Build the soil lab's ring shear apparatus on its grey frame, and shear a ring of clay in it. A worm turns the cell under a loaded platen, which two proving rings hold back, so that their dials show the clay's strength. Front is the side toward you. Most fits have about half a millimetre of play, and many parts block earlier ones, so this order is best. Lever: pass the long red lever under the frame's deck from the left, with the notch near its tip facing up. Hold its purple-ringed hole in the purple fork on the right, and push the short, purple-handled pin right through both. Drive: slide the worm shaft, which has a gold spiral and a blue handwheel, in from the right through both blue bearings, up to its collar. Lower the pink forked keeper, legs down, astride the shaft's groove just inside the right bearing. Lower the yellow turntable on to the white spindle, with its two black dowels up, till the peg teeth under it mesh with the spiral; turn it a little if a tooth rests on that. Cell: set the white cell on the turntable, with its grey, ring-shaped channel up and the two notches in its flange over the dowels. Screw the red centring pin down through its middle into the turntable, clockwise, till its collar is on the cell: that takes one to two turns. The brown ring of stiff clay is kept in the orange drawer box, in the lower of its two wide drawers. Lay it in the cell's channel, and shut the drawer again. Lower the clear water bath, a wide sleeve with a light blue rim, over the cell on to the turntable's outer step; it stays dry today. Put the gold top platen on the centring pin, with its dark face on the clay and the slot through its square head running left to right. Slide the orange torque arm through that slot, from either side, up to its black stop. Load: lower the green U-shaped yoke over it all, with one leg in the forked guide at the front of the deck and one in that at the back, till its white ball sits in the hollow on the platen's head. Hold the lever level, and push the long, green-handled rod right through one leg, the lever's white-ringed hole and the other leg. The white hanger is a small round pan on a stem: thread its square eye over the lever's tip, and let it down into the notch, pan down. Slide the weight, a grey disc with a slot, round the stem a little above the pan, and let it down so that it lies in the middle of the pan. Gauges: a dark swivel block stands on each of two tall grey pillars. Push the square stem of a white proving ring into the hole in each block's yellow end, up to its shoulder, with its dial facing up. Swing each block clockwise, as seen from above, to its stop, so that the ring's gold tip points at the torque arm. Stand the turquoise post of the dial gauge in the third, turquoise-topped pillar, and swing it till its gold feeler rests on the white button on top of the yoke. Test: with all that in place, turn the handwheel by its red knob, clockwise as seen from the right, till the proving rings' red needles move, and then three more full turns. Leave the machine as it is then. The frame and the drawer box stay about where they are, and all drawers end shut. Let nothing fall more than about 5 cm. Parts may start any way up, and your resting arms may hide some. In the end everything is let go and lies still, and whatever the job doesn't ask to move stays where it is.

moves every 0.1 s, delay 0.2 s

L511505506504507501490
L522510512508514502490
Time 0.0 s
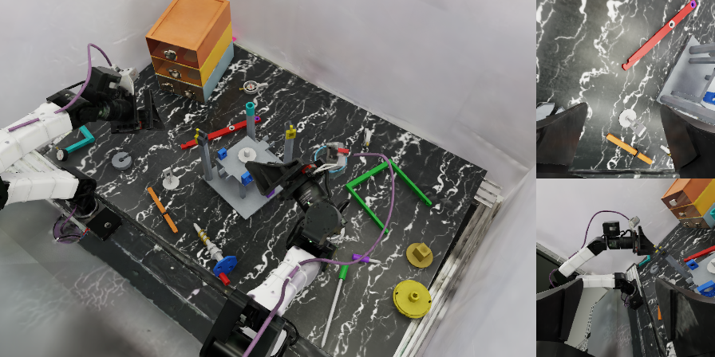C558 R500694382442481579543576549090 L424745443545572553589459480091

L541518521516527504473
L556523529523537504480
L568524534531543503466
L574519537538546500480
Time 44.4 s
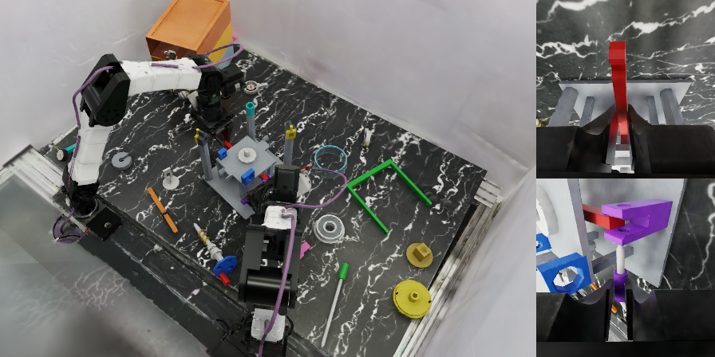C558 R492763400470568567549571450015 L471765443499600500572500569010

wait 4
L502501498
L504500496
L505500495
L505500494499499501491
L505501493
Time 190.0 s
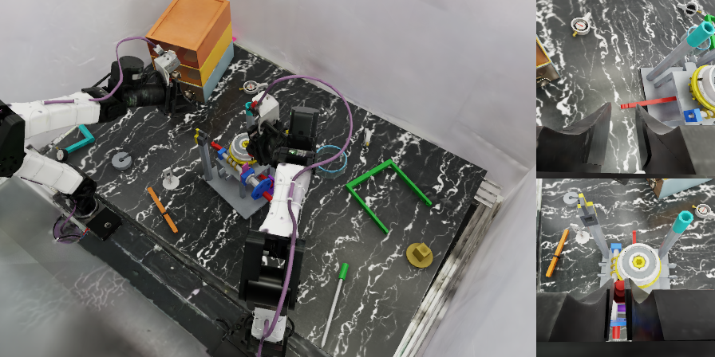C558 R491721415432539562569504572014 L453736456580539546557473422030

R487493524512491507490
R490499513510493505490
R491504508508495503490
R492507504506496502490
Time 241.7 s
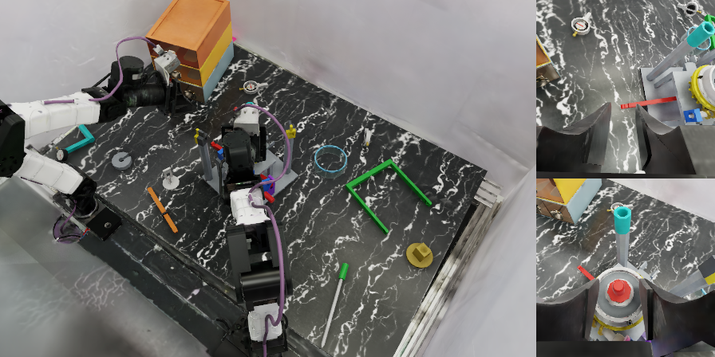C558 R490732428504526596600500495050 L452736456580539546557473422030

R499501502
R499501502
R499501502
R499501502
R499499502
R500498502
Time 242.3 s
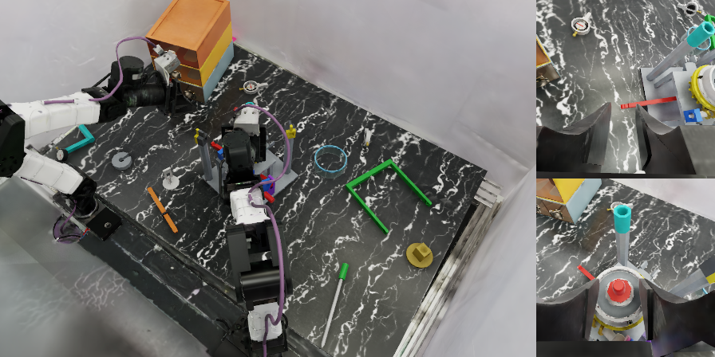C558 R490733428505527596600500495050 L452736456580539546557473422030

R500497502
R500497501
R500498501
hold
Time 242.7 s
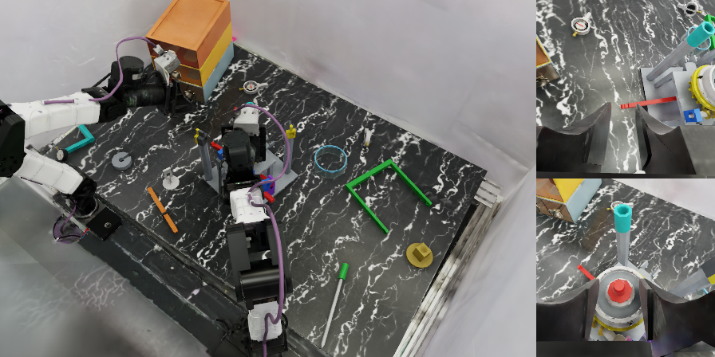C558 R489733428505527596600500495050 L452736456580539546557473422030

hold
R500499500501499500460
R500499500501499500460
R500499500501499500460
R500500500500500500487
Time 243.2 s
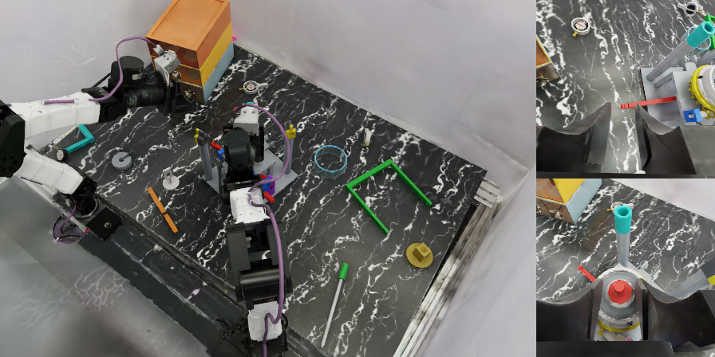C558 R489733428504526596600500495028 L452736456580539546557473422030

R500500500500500500488
R500500500500500500488
R501500500500500500488
R501500500500506500490
R502501499500512500490
R503500499500519500490
R505500499500523501490
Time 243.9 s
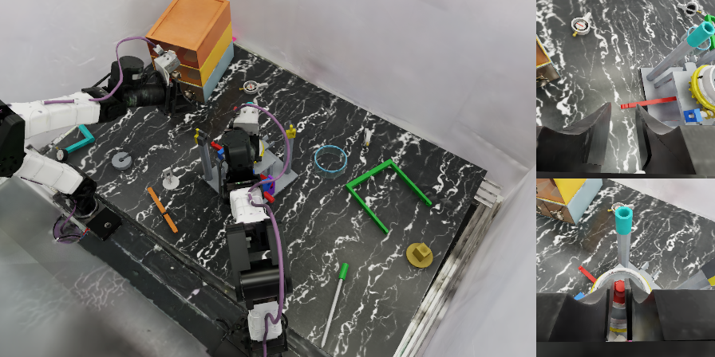C558 R489733428505526596600500494014 L452736456580539546557473422030

R506500499499526501490
R506500498499526502490
R506501498500527502490
R506501497500527503490
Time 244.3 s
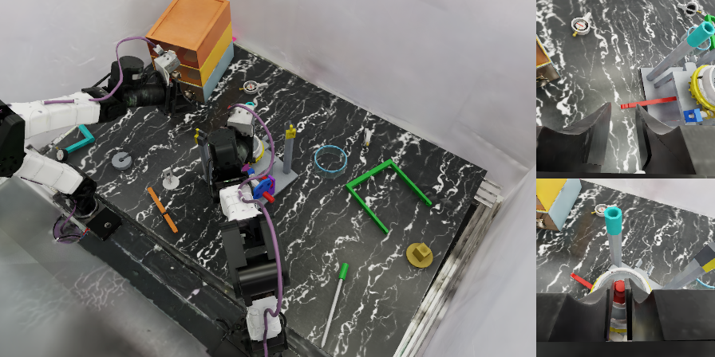C558 R490733429524526594597499476014 L452736456580539546557473422030

R506501497501527503490
R506501497501527503490
R506501497501525503490
R505501497501522503490
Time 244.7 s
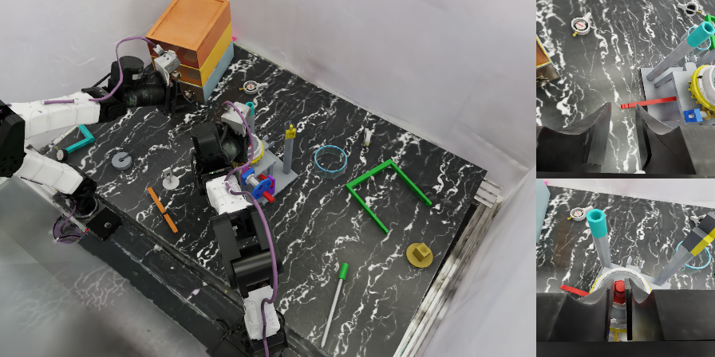C558 R491733428545526585588498453014 L452736456580539546557473422030

R504501497501515503490
R504501497502510503490
R503501497502506502538
R502501498501504501538
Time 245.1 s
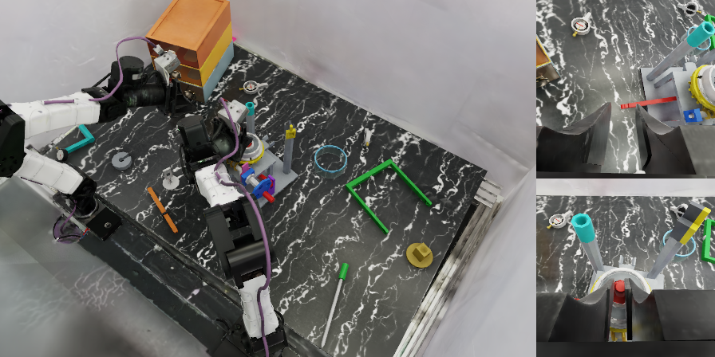C558 R491733428560527576579498438014 L452736456580539546557473422030

R502501498501503500534
R502501497500503500500
R503502496499503499500
R503502496499502499500
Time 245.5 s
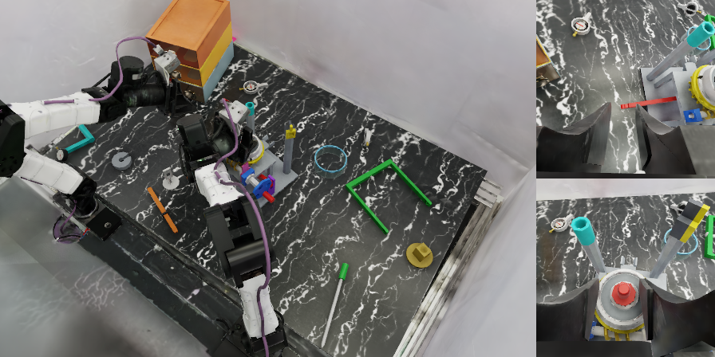C558 R491733428560526575578502437050 L452736456580539546557473422030

R502503497498502498500
R502503497497501498500
R501503497497500498500
R500502498
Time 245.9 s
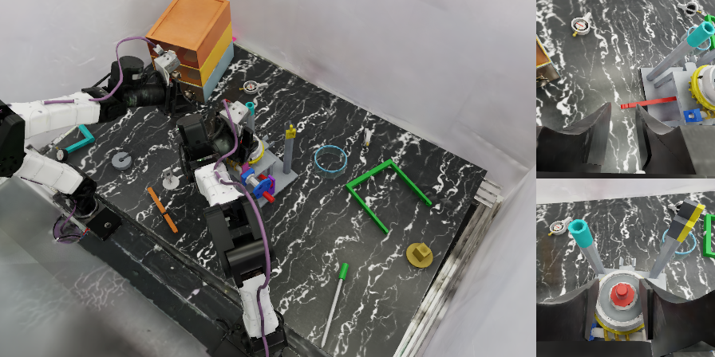C558 R492732428562526574576502435050 L452736456580539546557473422030

hold
hold
hold
R499498500500493500507
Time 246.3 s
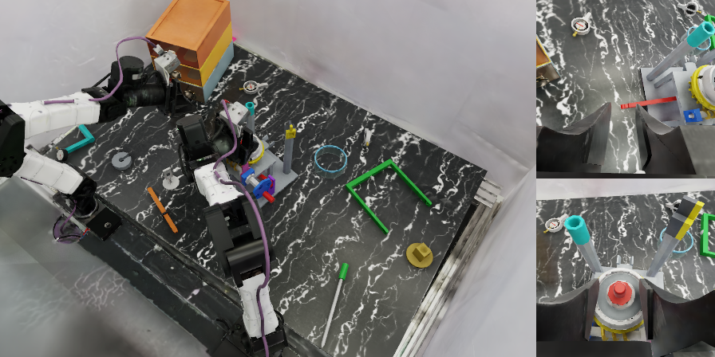C558 R492733428563527573576500435050 L452736456580539546557473422030

R498497501500486500507
R497497502501473500509
R495494502502463500500
R494491504503454500500
R491490508503448500500
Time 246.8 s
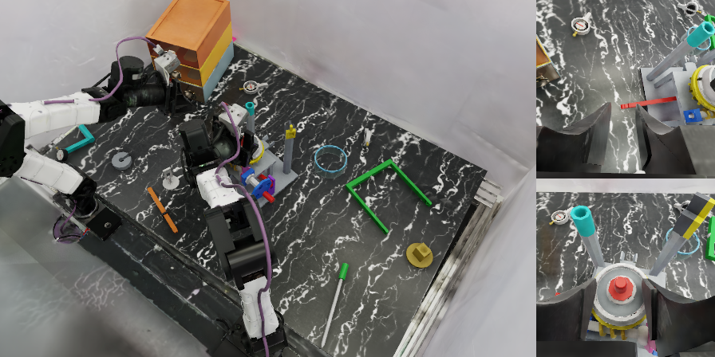C558 R491735427554528579583499444059 L452736456580539546557473422030

R485487510505444500500
R481484507506441500500
R479484503506440500500
R478484499507439499500
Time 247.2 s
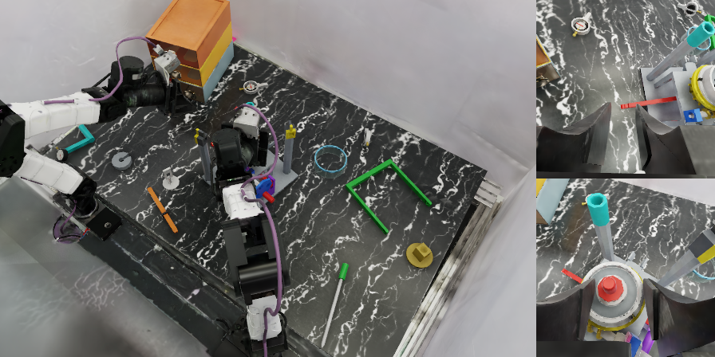C558 R493736428518531593598500481060 L452736456580539546557473422030

R478485495507439499500
R478486493507439499500
R478489493506440499500
R477493490505440499500
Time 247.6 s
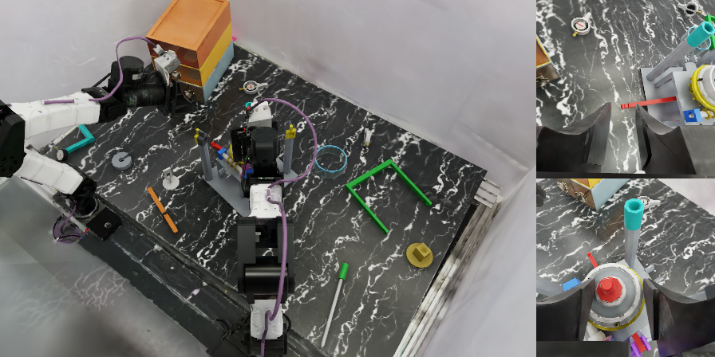C558 R491735429472530591596502529060 L452736456580539546557473422030

R480495486504446500500
R483496482503452501500
R486497480502463502500
R488500479501470503500
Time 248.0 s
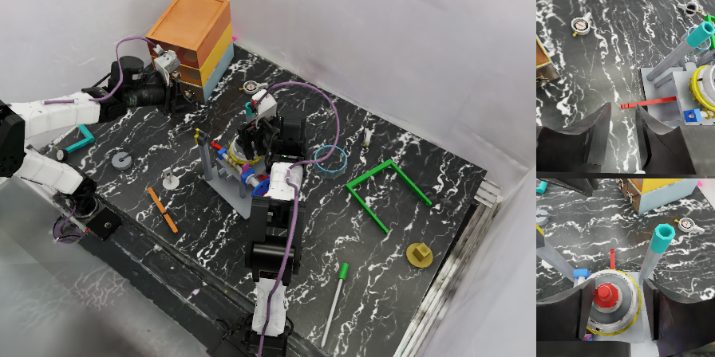C558 R489733432434529569572500569060 L452736456580539546557473422030

R490501480500479504485
R494500484500486504485
R497499487501491505488
R499496490501493505500
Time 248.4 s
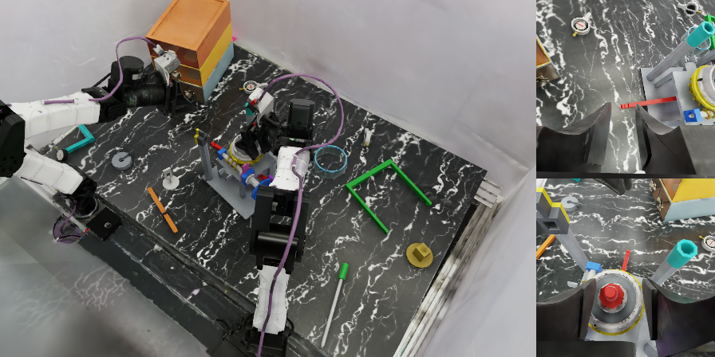C558 R486734430420530552554499584052 L452736456580539546557473422030

R499495492502494505500
R500495492502494504500
R500496493501495504500
R498497494501496503500
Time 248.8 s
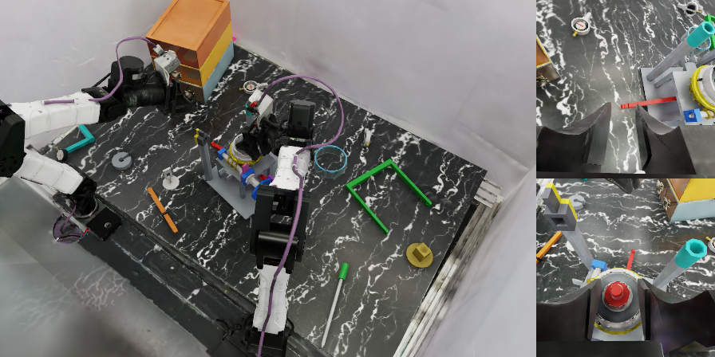C558 R485734428418530549551499586046 L452736456580539546557473422030

R497498496500497503500
R497499498
R498500499
R499501500500500500460
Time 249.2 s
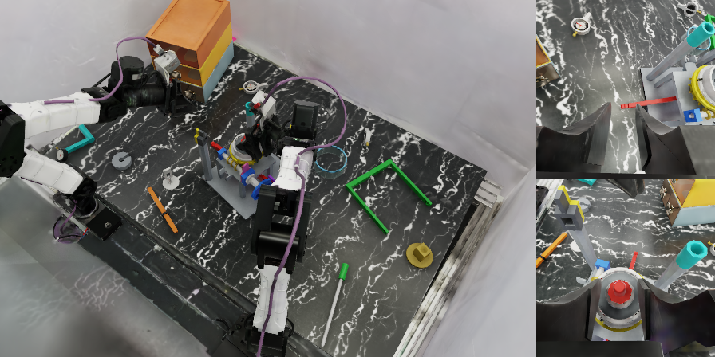C558 R486733427416527547548500588046 L452736456580539546557473422030

R500502501500501500460
R500502501500501499467
R500502501499501499489
R500502501500501499488
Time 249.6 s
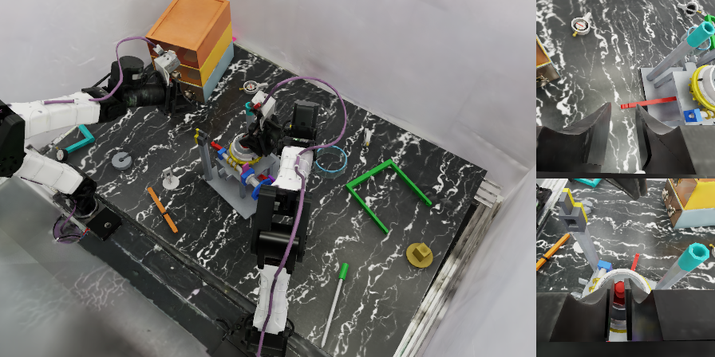C558 R485732426415526546547500588013 L452736456580539546557473422030

R500502501499501499488
R501502501500506500490
R501502502500510500490
R502502502500518500490
R503501504499525499490
R505501505497530499490
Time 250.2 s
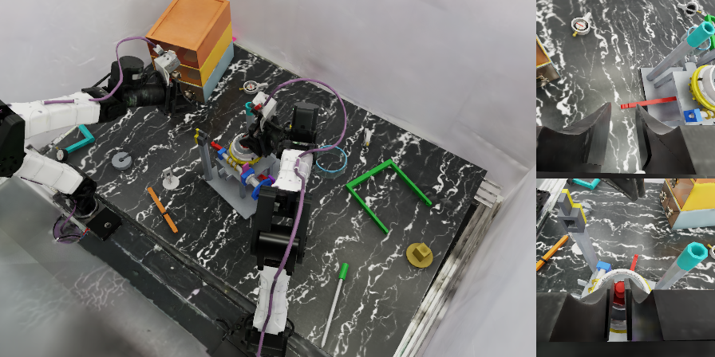C558 R485732426416524549550499587014 L452736456580539546557473422030

R505501506496533500490
R507501507496534501490
R507501506497535502490
R508501505497535502490
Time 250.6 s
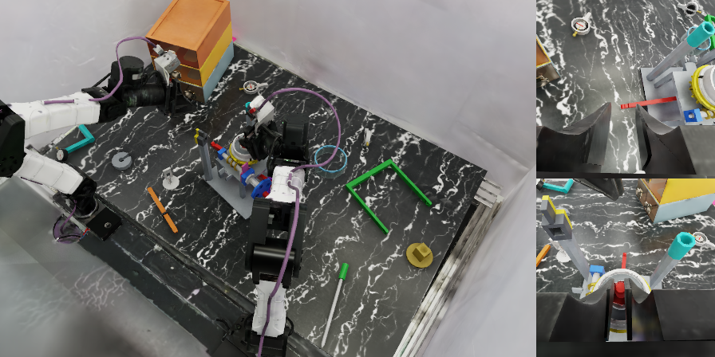C558 R486732427429524567568497573014 L452736456580539546557473422030

R508501504498535502490
R509501504498535502490
R509501503498535502490
R510501502498535502490
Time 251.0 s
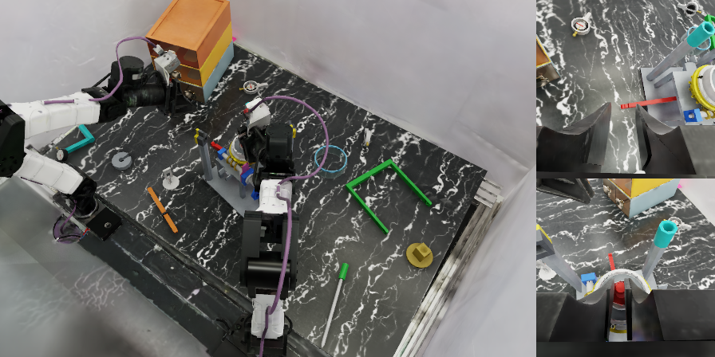C558 R486732428451525584586498551014 L452736456580539546557473422030

R510501502499535502490
R510501501499534502490
R510501500500534502490
R509502498500531502490
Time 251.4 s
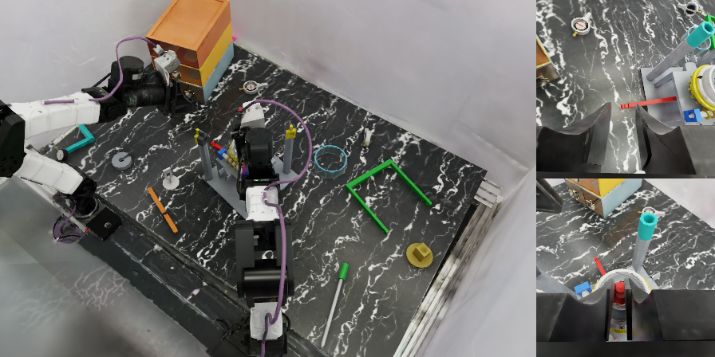C558 R487732429477526594597499524014 L452736456580539546557473422030

R508502497500528503490
R507502497500521503490
R506502498500514503490
R505502499500510503538
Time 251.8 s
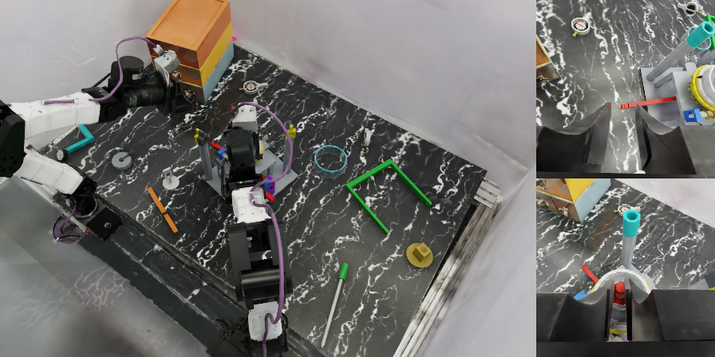C558 R488732429500526597600497501014 L452736456580539546557473422030

R504502499500507502538
R503501499500506502534
R503498499500504501500
R503497500501503501500
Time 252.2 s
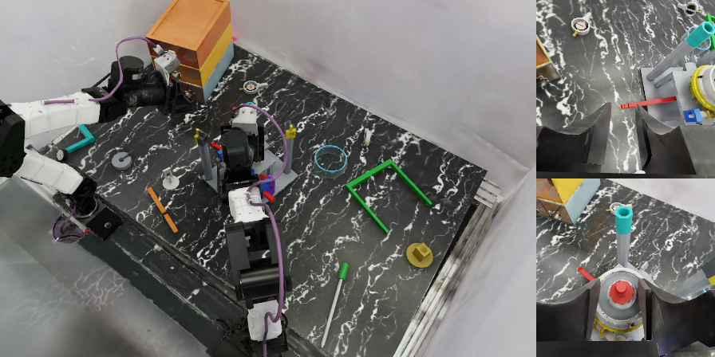C558 R489733429506526596600499494049 L452736456580539546557473422030

R502497500
R501496501
R500496501
R499496501
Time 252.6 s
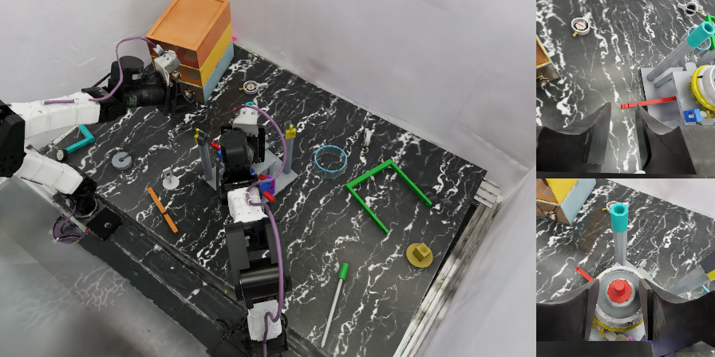C558 R490734428509527596600500491050 L452736456580539546557473422030

R499496501
R499496501
R499497501
R499497501
R499497501
R499497501
R499497501
R499497501
R499497501
R499498500
hold
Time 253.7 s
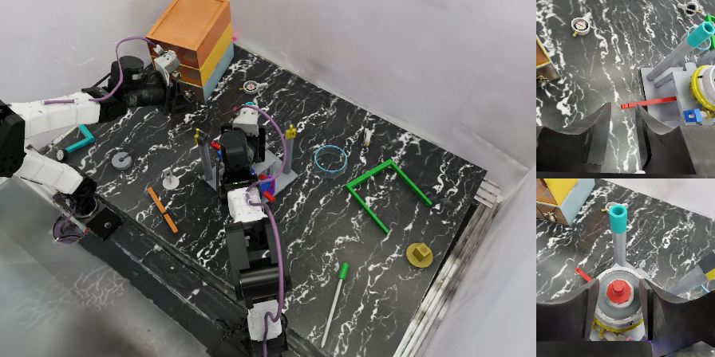C558 R490733428510526596599500490050 L452736456580539546557473422030

hold
R499499500500500500460
R500499500500500500460
R500499500500500500461
